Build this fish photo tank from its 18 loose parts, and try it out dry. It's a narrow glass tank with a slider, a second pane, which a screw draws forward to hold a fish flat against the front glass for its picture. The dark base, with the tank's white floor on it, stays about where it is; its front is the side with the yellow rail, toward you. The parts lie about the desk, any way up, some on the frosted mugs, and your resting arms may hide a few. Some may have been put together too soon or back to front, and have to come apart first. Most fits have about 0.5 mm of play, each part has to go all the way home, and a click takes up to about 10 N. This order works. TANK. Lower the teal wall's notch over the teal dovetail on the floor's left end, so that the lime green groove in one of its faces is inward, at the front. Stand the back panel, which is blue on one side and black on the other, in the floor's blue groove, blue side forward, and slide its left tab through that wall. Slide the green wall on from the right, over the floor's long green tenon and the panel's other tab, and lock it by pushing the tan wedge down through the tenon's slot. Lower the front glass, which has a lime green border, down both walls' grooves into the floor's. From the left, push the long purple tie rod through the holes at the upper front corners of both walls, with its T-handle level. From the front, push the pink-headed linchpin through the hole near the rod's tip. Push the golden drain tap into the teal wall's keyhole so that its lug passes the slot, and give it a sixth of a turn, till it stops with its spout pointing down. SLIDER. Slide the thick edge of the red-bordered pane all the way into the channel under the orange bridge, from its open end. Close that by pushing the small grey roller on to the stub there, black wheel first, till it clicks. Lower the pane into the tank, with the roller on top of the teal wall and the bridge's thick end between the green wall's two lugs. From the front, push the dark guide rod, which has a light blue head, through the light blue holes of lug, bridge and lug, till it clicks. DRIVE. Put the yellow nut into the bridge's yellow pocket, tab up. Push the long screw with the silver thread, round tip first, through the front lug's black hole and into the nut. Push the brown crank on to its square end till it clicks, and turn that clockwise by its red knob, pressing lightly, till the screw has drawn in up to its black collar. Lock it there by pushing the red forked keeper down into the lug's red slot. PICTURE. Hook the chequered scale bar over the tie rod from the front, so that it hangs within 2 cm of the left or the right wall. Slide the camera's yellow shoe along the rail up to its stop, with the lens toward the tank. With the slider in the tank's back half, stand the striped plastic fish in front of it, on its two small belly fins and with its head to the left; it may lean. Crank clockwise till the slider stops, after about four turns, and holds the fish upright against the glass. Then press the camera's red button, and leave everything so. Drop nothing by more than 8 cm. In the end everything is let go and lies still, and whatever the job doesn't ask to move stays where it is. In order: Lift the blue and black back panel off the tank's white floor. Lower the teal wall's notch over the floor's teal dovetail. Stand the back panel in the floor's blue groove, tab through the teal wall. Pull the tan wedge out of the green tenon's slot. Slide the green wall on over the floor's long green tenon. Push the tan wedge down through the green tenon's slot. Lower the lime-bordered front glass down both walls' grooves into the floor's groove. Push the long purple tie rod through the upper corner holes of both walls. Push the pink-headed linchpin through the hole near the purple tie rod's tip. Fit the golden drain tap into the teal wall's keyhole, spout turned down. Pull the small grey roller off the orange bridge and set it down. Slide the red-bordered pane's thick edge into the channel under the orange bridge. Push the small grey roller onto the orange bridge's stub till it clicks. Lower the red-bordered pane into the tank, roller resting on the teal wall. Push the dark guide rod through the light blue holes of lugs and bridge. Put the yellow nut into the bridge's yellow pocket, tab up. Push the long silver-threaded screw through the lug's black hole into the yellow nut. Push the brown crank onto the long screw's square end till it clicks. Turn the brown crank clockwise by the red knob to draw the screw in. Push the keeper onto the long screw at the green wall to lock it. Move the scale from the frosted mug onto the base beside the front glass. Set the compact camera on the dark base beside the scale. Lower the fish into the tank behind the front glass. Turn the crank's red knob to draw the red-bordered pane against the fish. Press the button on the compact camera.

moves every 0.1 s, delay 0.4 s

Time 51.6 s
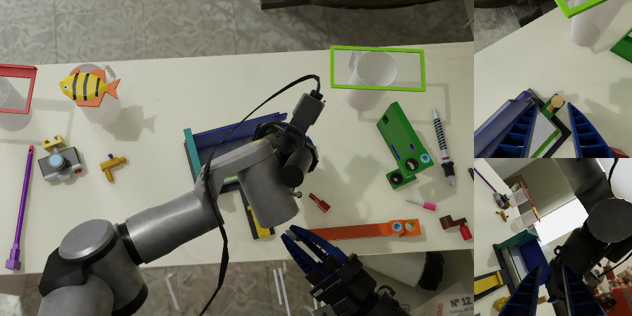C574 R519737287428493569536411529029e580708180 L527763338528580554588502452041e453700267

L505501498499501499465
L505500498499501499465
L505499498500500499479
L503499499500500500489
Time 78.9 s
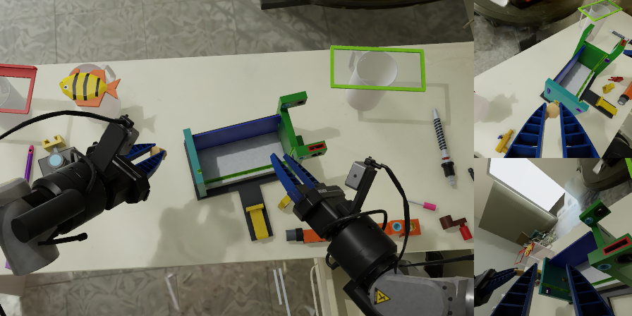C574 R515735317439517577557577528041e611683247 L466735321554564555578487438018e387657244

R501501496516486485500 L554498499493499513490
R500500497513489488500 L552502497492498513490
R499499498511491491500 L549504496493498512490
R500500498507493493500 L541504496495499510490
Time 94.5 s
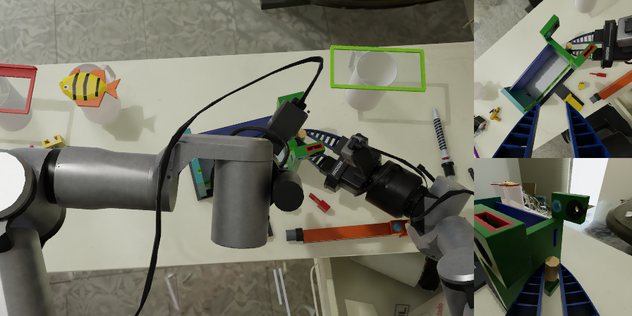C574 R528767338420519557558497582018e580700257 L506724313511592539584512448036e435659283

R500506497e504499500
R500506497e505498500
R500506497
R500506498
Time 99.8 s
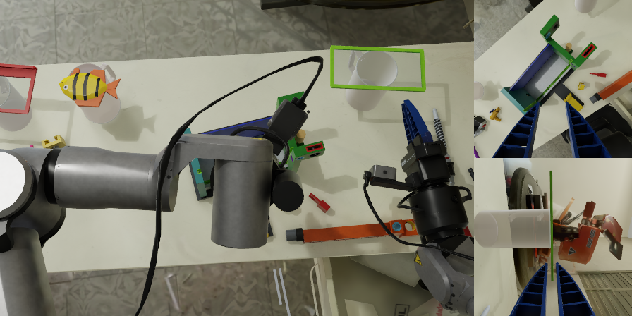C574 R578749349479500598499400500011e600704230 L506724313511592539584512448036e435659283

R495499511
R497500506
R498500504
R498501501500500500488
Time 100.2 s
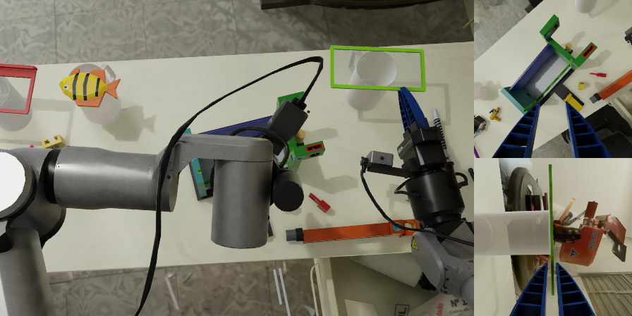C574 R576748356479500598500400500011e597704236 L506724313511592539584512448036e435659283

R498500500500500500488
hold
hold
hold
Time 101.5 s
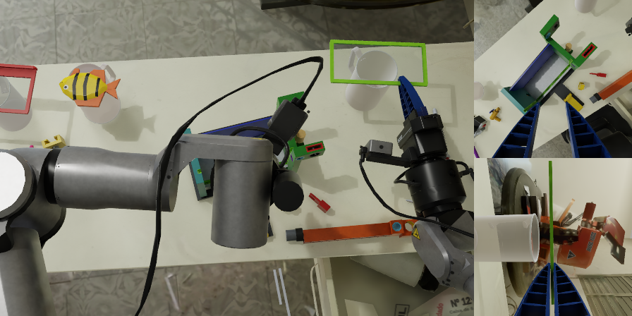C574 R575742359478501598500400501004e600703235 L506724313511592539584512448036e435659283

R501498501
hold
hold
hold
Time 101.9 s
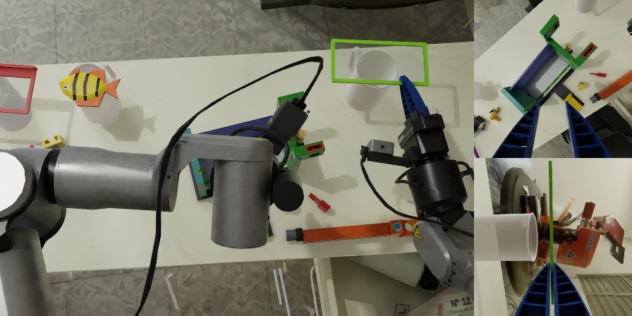C574 R575742358479501598500400501004e600703234 L506724313511592539584512448036e435659283

hold
hold
hold
hold
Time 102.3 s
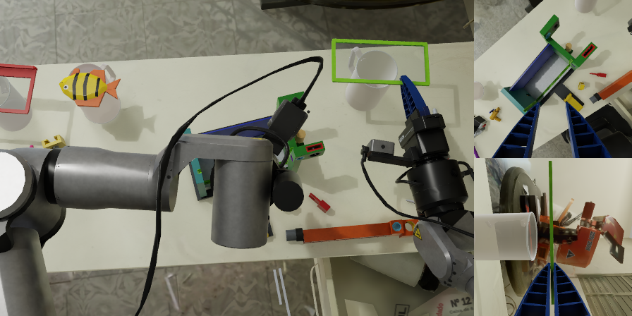C574 R575741359479501598500400501004e601702234 L506724313511592539584512448036e434659283

R496498498497497500496 L492502500
R492497497494493501496 L484503501499500499500
R487494494488488501496 L471506503498500499500
R481493491483485500496 L462507503497500499500
R473483488478484500496 L450510503
R467481483474483498496 L444512504
R461473479473484497497 L439514503
R460473475471486494497 L439514503
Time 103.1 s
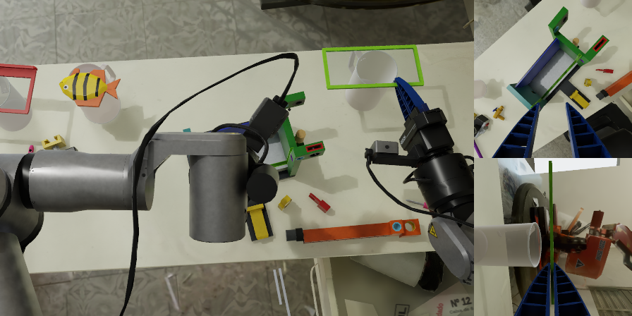C574 R571740357467514593501401515004e608694235 L498725314512592537584511447036e426659280

R456474474473490494497 L441515502
R457475476475492492496 L444515501
R457483475475494491496 L452513501500499500500e476499469
R455486476476496490496 L457511501501498501500e481499473
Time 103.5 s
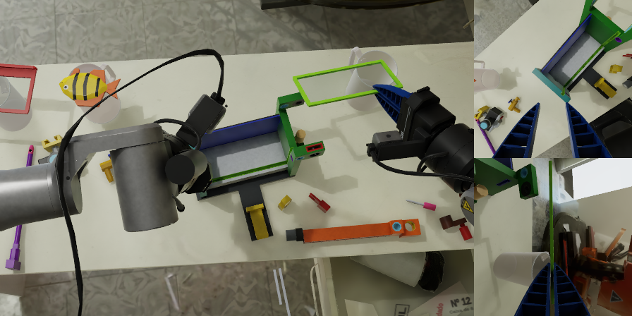C574 R558734349449549571494416554004e619672243 L475730317512592536584510446036e407658269

R452495475475498488497 L466509501
R450500475475499486496 L472507501501499501500
R453504477477499487496 L481505500
R458506480480499488496 L487504500
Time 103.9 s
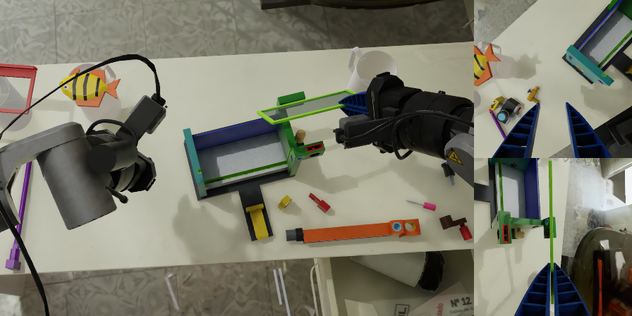C574 R541727338451577540481445582004e613660256 L454736319512592537584510447036e395656257

R469506485485500490496 L493502500
R476505488489501492496 L497501499
R486503492493501494496
R490502493496500496496
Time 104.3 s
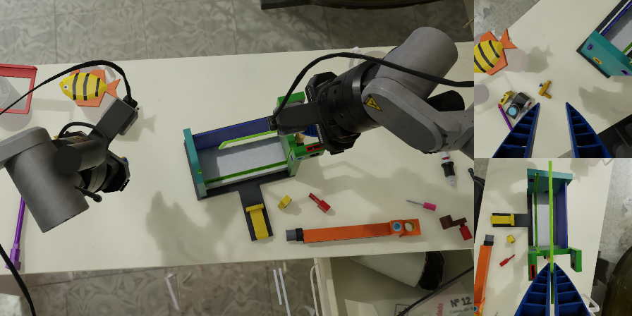C574 R523728328465593508475482595004e592657274 L444738319511592538584512447036e391655251

R496501496e491490502
R498501498e497491501
R503501501
R502501500
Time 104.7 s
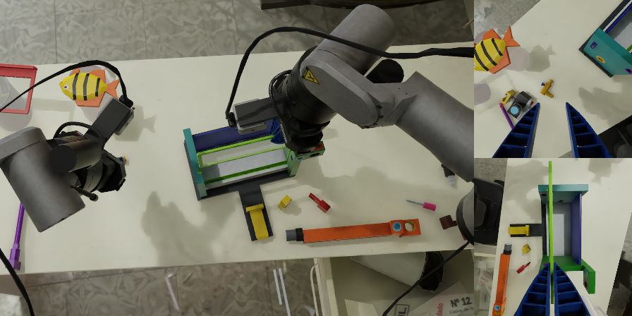C574 R514730325475597495475498597004e575656281 L443738319511592538584512448036e390655250

hold
hold
R502503499
R503504499499499500496
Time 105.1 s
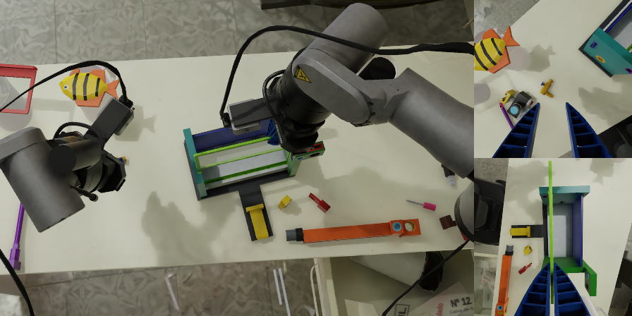C574 R513730324476597494475500597004e573654281 L443738319511592538584512448036e390655250

R503504499
R502505499
R501505499e498492501
R500506499e498490501
R503504502
R502503502
R502503501
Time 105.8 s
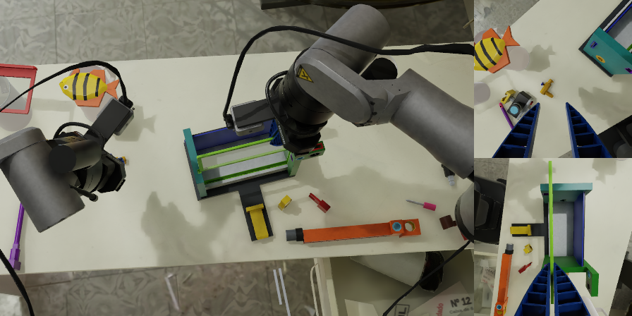C574 R514731324476597493474500597004e573655281 L443738319511592538584512448036e390655250

R502502501
R501502500
hold
hold
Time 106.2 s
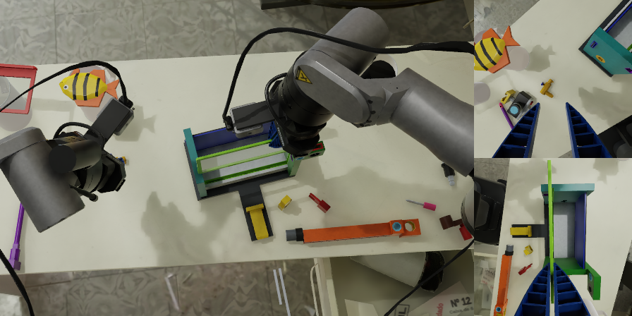C574 R513733324475597493474501597004e573652281 L443738319511592538584512448036e390655250

hold
R502497501500500499496
R502493502500501498496
R501496501
R497500500
R498503499e498494500
R498504499e498494500
hold
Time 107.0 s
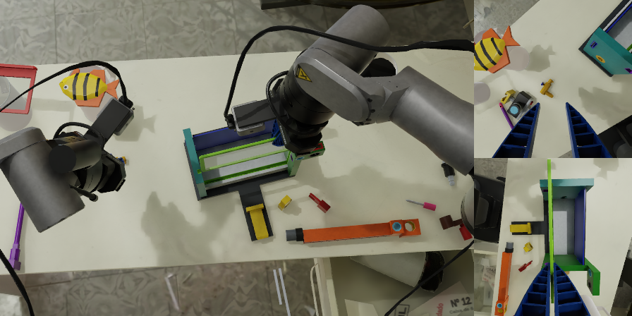C574 R515732324477597493475501597004e572651282 L443738319511592538584512448036e390655250

hold
R497498500
R498498500
R498498500
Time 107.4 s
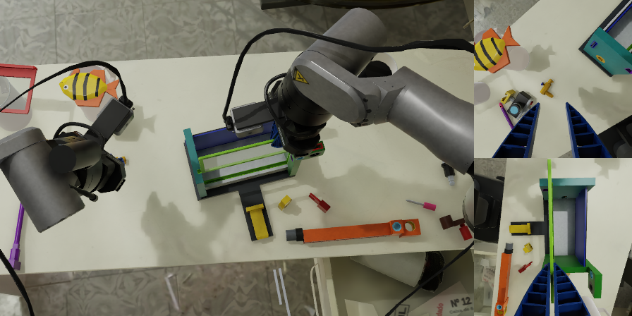C574 R515734324478597493475501597004e572650282 L443738319511592538584512448036e390655250

R498499499
hold
hold
hold
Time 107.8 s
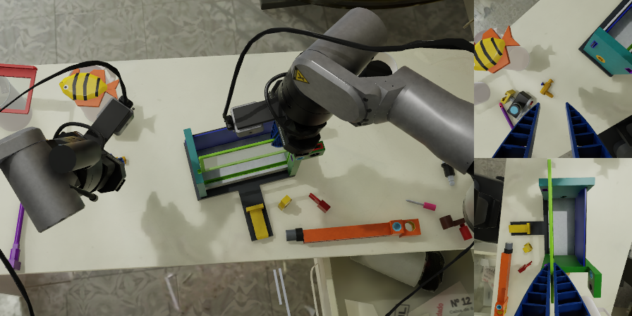C574 R514734324478597493475501597004e572650282 L443738319511592538584512448036e390655250

hold
R499501500
R499503499
R499504499
R499505499
R499506499
R500506498
R501504499e497496500
R501502499e497495500
R503501500
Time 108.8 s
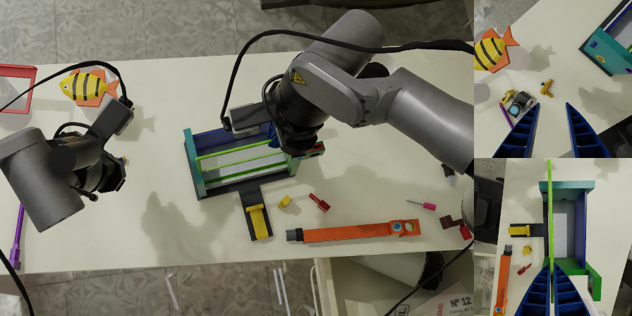C574 R513734324477597493475501597004e571650282 L443738319511592538584512448036e390655250

R502501500
R502501500
R502501500
R502501500
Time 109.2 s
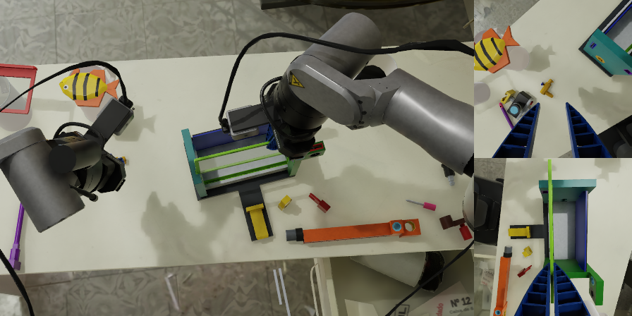C574 R513735323477597493475501597004e571650282 L443738319511592538584512448036e390655250

R502501500
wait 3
R502510500500499499496
R502519500
R501524499
R499523499
R500523499
R500523499
R500521499
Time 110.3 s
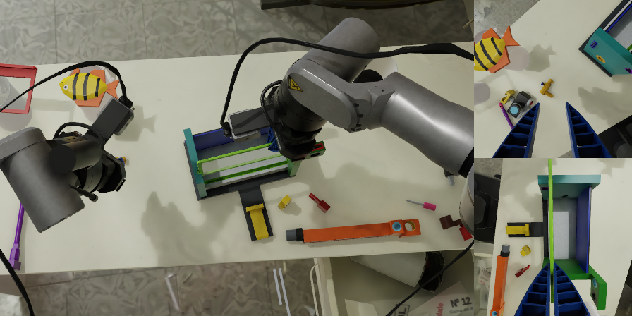C574 R514740324478597493474501597004e570652282 L443738319511592538584512448036e390655250

R500520499
R500516499
R499512498
R499507498
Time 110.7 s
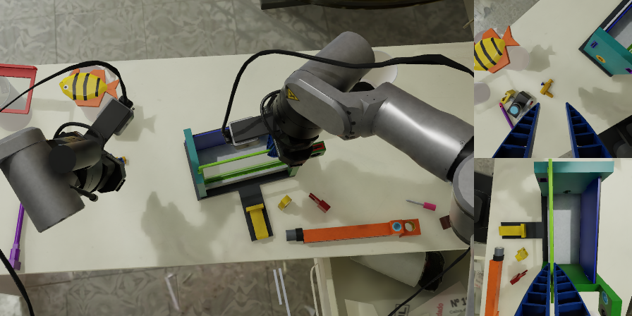C574 R514748324478597493474501597004e568656282 L443738319511592538584512448036e390655250

R499505499
R499504499
R499504499
R499504499
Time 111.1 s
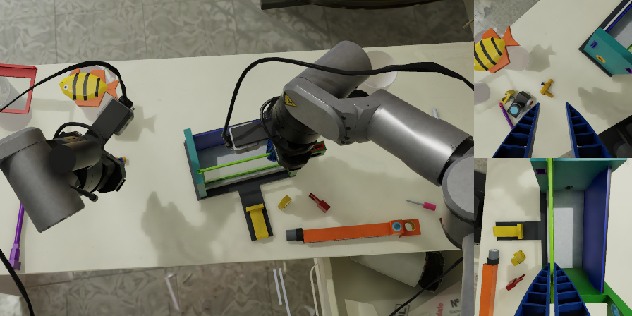C574 R514754324478597493474501597004e567660282 L443738319511592538584512448036e390655250

R499504499
R499503499
R499502499
R499502499
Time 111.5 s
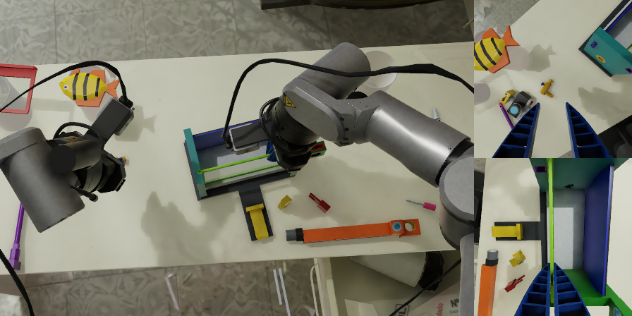C574 R514755324478597493474501597004e567661282 L443738319511592538584512448036e390655250

R499501499
R499501499
hold
hold
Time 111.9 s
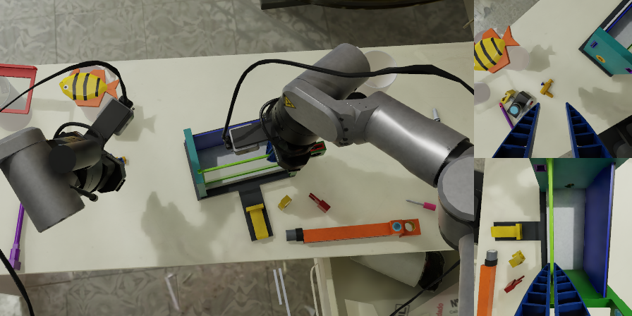C574 R514756324478597493474501597004e566661282 L443738319511592538584512448036e390655250

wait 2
R500501499500500499496
R500503499
R500502499
hold
R500502499
hold
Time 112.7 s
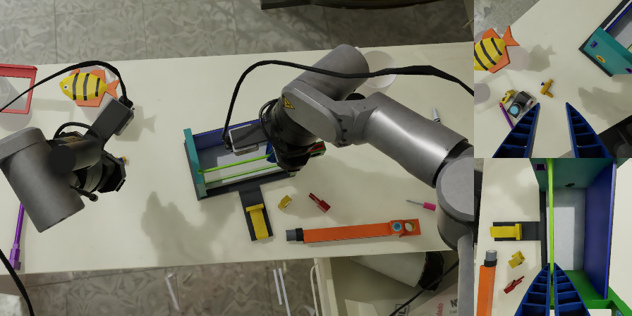C574 R514756324478597493474501597004e566662281 L443738319511592538584512448036e390655250

R500502499
R500502499
R500502499
R500502499
R500502499
R500502499
R500502499
R500502499
R500502499
R500502499501500499496
R500502499
R501502499
R501502499
R501502499
R501502499
R501502499
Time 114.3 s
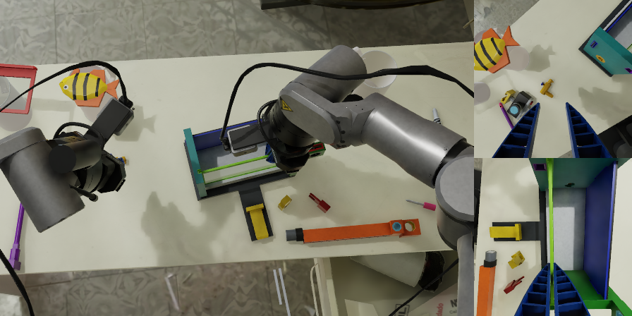C574 R513756324479598494474500597004e566661282 L443738319511592538584512448036e390655250

R501502499
R501502499
R501502499
R501502499
R501502499
R501502499
R501502499
R501502499
R501502499500500500524
R501502499500500500524
R500501501500500500517
R498498503
R498498502
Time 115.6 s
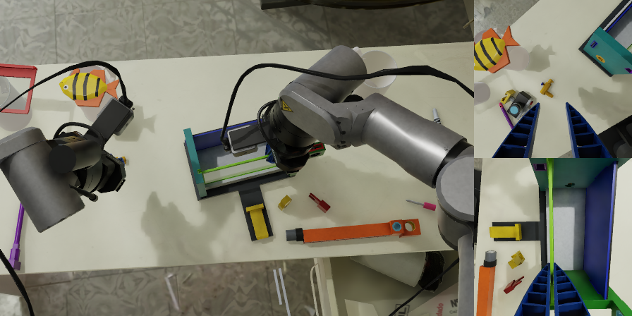C574 R514757324479598494474500597007e566661282 L443738319511592538584512448036e390655250

R499499501
hold
R501489501 L495504495502498500500
R504479502 L489508489502496499500
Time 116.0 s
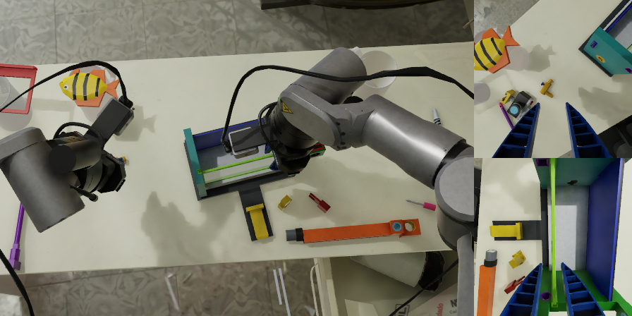C574 R514758323480598494474501597027e566662281 L443738319511592538584512448036e390655250

R505474503 L479516478502494499500
R506474502 L472520472503491498500
R503485501 L465526462503489498500
R501495502 L460529457503488498500
L458530453502488497500
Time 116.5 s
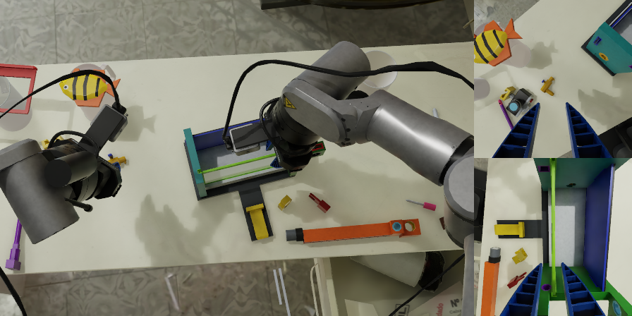C574 R515752323479598493474501597027e568659282 L440740317510591541587512452036e388653246

L457529453501488497500
L457528453499489498500
L457526454499490497500
L459522458498490497500
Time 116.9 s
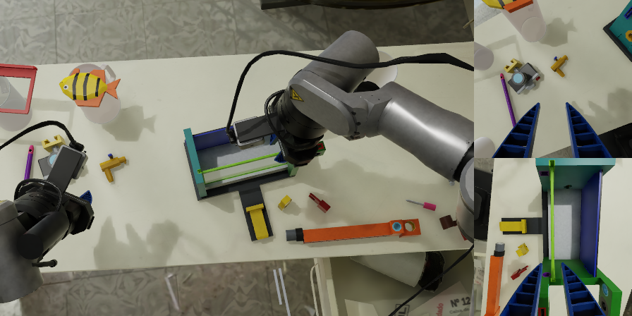C574 R516747324479598494474501597027e570655282 L425750304507587549594510468036e384648234

L461520460496491498500
L469516469497493498500
L474514474498495499500
L481512481498496499500
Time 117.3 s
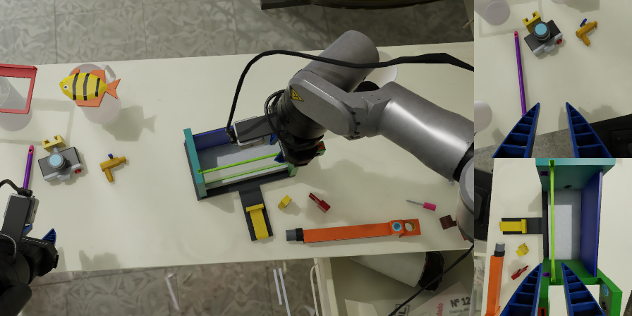C574 R516747324479598494474501597027e570655282 L407760287504586551599505484036e383643226

L485512484498497499500
L492509490
L498508493499499498500
L502505498
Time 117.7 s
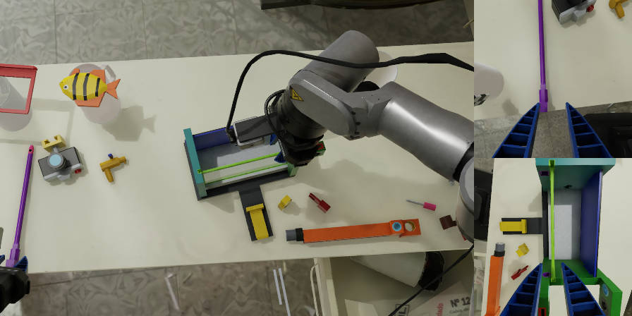C574 R516747324479598494474501597027e570655282 L395766276501588548600502494036e382642223

L503503500
L504502501
L504502501
L504502501
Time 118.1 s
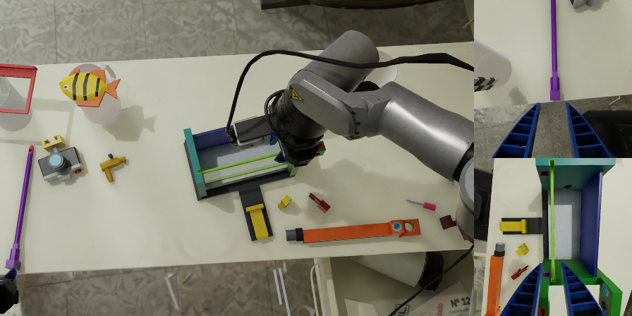C574 R516747324479598494474501597027e570655282 L390769272501589546600501497036e382643223

L504502501
L502501501
hold
hold
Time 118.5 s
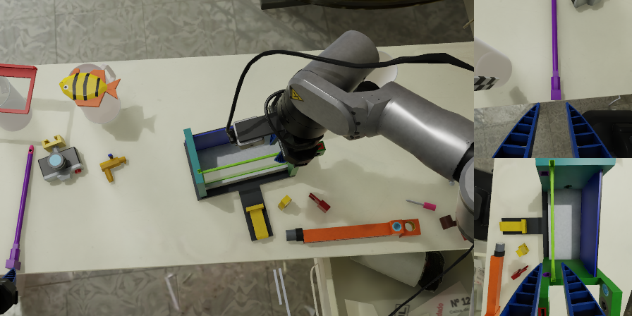C574 R516747324479598494474501597027e570655282 L390769272501589546600501497036e382643223

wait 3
L501506503
L501512506
L501516508
L500518509
L501514507
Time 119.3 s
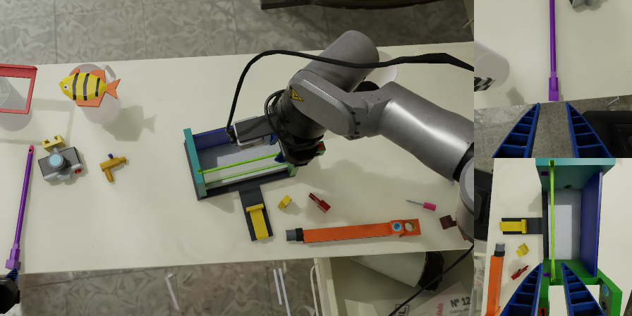C574 R516747324479598494474501597027e570655282 L391770273501589546600500497036e382644223

L500510505
L499506502
L500503501
L500501500499500500470
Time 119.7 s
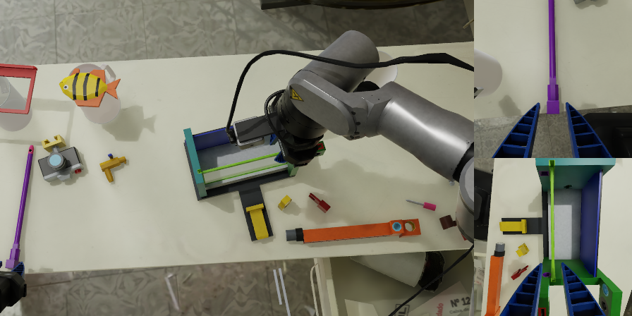C574 R516747324479598494474501597027e570655282 L391776276502589546600500497036e381651223

L500501499499500500470
L500500499500500500483
L499500499500500501490
L499500500500500501490
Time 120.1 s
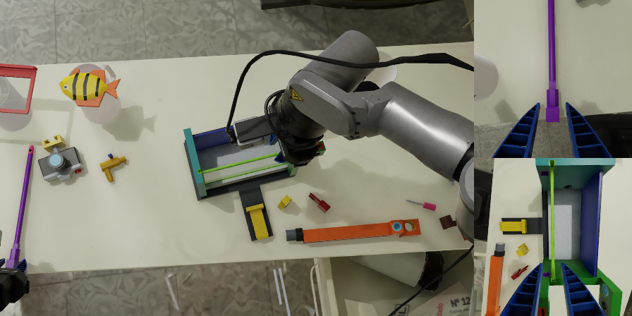C574 R516747324479598494474501597027e570655282 L391778277502589546600500497029e381653224

L501500500500500500490
L501492499
L500485500
L495480501
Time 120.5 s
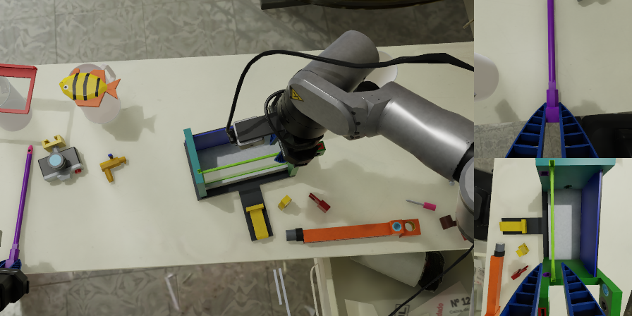C574 R516747324479598494474501597027e570655282 L391778277501589546600500497016e381653224

L495479502
L497487501
L496494501
L497497501
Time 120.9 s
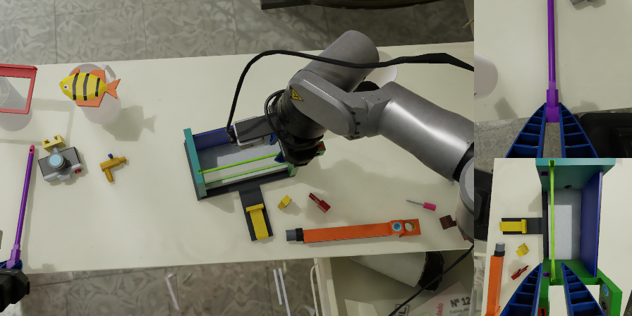C574 R516747324479598494474501597027e570655282 L392775277502589546600499497016e382651224

L496497502
L496497501
L496497501
L497498501
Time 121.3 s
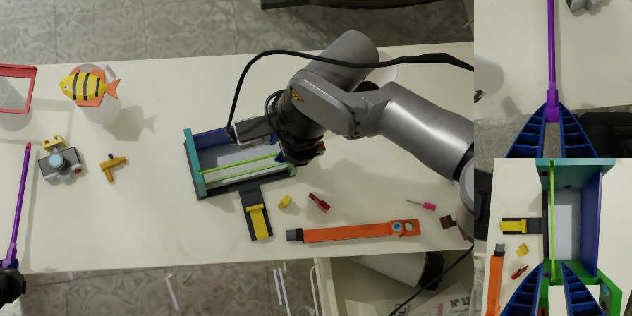C574 R516747324479598494474501597027e570655282 L392771276502589546600499497016e382647224

hold
hold
hold
hold
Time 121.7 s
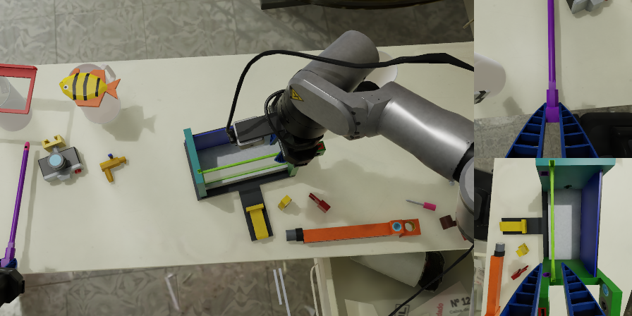C574 R516747324479598494474501597027e570655282 L392771277502589546600500497016e382646224

hold
R503494499500500502500 L501499503503502503490
R506488498501500505500 L503497505505504506490
R514478498504501509500 L509496507508508509490
R520472495505502512500 L513496509511511512490
R531468493508503515500 L518497510514514515490
R539466492510504517500 L519498510515517517490
R540470490510504514500 L521499509515517518490
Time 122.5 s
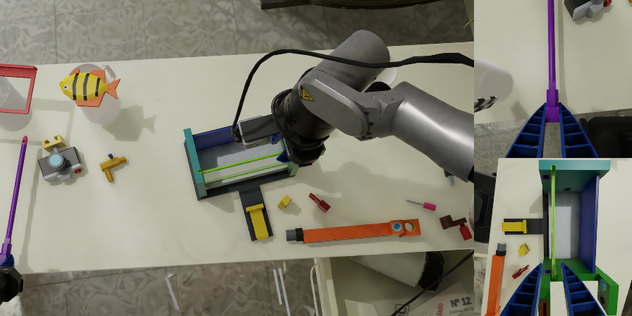C574 R517744324476597494474499597027e574654281 L390769278498587550600506494016e382646224

R535474490510504511500 L519498509516517518490
R526479490509503509500e538494461 L520498509516517518490
R523483493507504506500e529495466 L519498508516516520490
R514489494505503504500 L520497508516516520490
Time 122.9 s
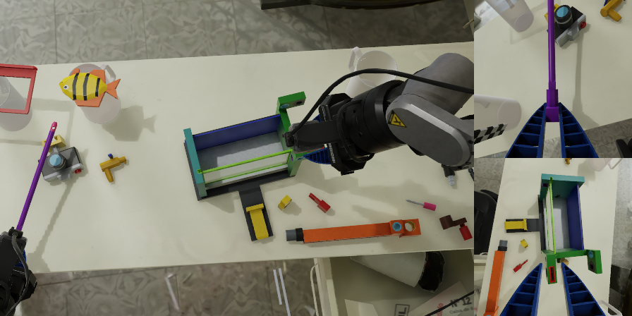C574 R529730321454588510481480596027e602647268 L396765285491569572590537476016e381655222

R509493496504502502500 L520497508516516520490
R504497498 L520497509516516520490e512534489
R502499499 L521497509516516520490e513533491
L518496509516514520490
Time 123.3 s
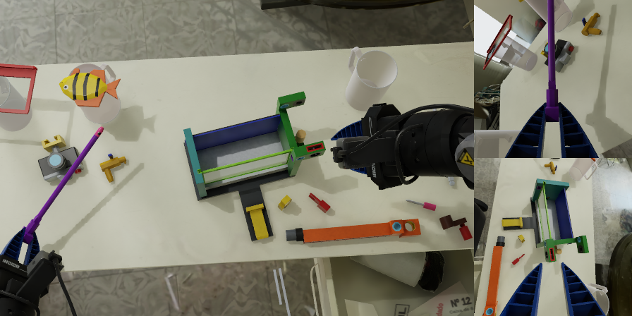C574 R539721318445581523489466593027e617644253 L403762290495546589567568469016e383670218

L519496510516514520490
L518497509514512517490
L516498507512510515490
L514498505509508512490
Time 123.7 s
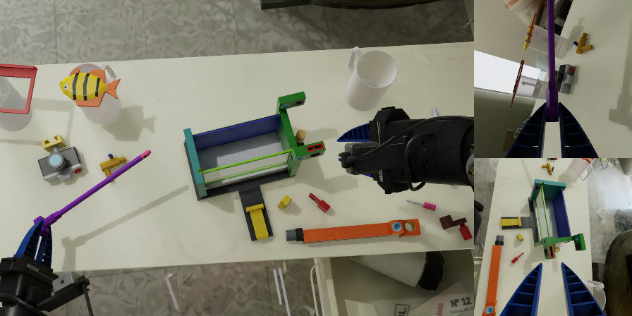C574 R541720317445579525490464593027e619643249 L410759294508522597535591477016e387682216

L513499505507507509490
L510500503505505506490
L508501502504503504490
L506501501
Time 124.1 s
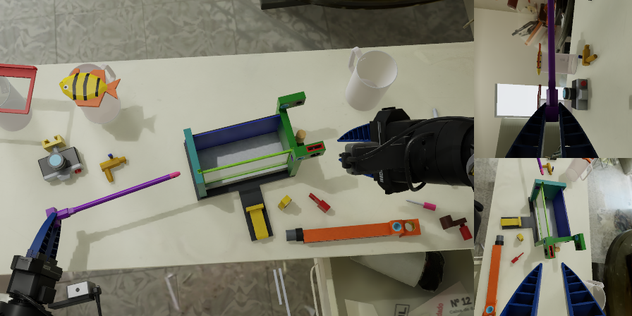C574 R541720317445579525490463593027e619643249 L416757297521505598508599493016e391690217

L505502500
L504502499
L504502499
L504502500
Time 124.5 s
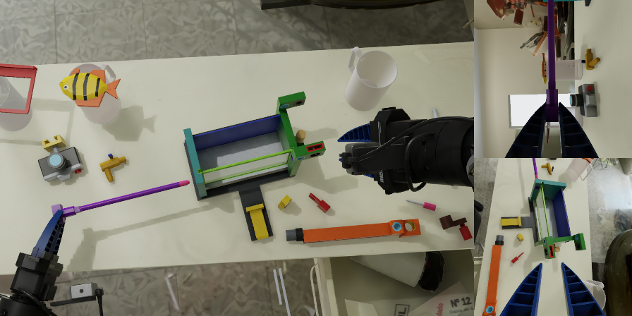C574 R541720317445579525490463593027e619643249 L418756298527500596499600500016e393693218

L503501500
hold
hold
hold
